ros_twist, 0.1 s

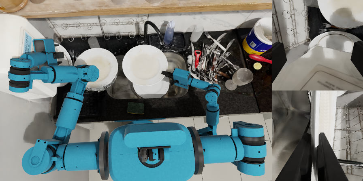R 440 -140 309, 47 83 -29, 15 25 96, 5. L 461 401 559, 56 0 -83, -83 -1 -56, 72. Camera 19 47 1321, 30 -1 -95, -5 -100 0

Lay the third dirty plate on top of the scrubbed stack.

right_twist: {linear: {x: 0.043, y: 0.262, z: 0.088}, angular: {x: -0.01, y: -0.05, z: 0.18}}
right_gripper: {position: 0.000}
left_twist: {linear: {x: 0.000, y: 0.000, z: 0.000}, angular: {x: 0.00, y: 0.00, z: 0.00}}
left_gripper: {position: 0.072}
